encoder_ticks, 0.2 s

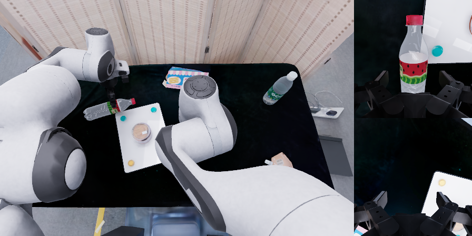R joints 35 2 -10 -133 1 135 124, 466 -32 190, 0 0 -100, -57 82 0, 85. L joints 5 41 0 -88 8 115 23, 642 333 87, -24 11 -96, -90 -40 18, 85. Camera 245 -6 859, 39 4 -92, 8 -100 -1
2449,2076,1932,538,2057,3588,3463,85,2103,2513,2051,1050,2138,3356,2306,85

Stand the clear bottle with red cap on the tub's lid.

2449,2077,1932,538,2057,3588,3463,85,2106,2533,2051,1037,2142,3384,2308,85
